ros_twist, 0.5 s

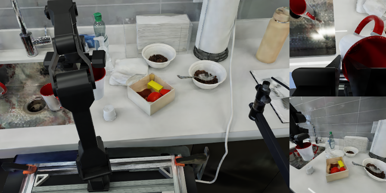R 290 65 173, 8 -2 -100, -1 -100 2, 6. Camera -347 -120 719, 70 -3 -71, -4 -100 0

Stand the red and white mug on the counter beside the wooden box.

twist: {linear: {x: -0.027, y: -0.266, z: 0.017}, angular: {x: -0.05, y: 0.05, z: -0.40}}
gripper: {position: 0.000}
